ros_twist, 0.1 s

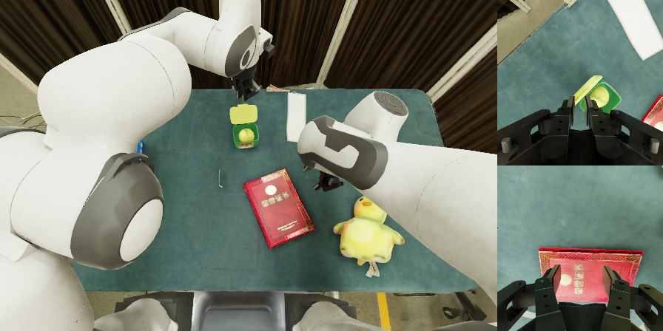R 402 -214 123, -10 22 -97, -92 -40 0, 50. L 642 -5 181, 0 0 -100, -63 -78 0, 14. Camera 139 -31 851, 38 0 -93, 2 -100 0

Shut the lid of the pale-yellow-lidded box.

right_twist: {linear: {x: 0.000, y: 0.000, z: 0.000}, angular: {x: 0.00, y: 0.00, z: 0.00}}
right_gripper: {position: 0.050}
left_twist: {linear: {x: 0.051, y: -0.014, z: -0.192}, angular: {x: -0.03, y: 0.00, z: -0.47}}
left_gripper: {position: 0.000}
